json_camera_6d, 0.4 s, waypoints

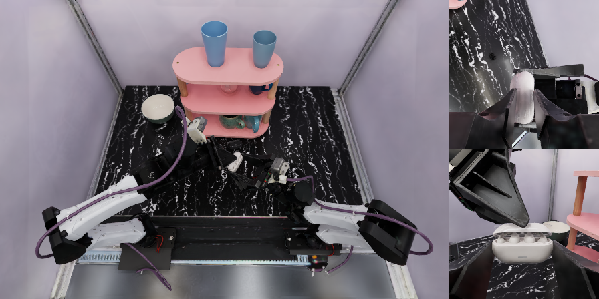R 40 45 769, -79 -60 -14, 50 -76 42, 68. L 15 21 753, 72 -37 59, 61 -6 -79, 23. Camera 973, -1 -50 -87
{"right": {"position": [0.040, 0.045, 0.769], "rotation": [0.357, -0.262, -0.897, 0.501, -0.756, 0.420], "gripper": 0.068}, "left": {"position": [0.015, 0.021, 0.753], "rotation": [-0.326, -0.928, -0.179, 0.614, -0.064, -0.787], "gripper": 0.023}}

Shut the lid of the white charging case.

{"right": {"position": [0.039, 0.045, 0.771], "rotation": [0.348, -0.267, -0.899, 0.504, -0.755, 0.419], "gripper": 0.028}, "left": {"position": [0.025, 0.028, 0.751], "rotation": [-0.012, -0.889, -0.458, 0.830, 0.246, -0.501], "gripper": 0.018}}
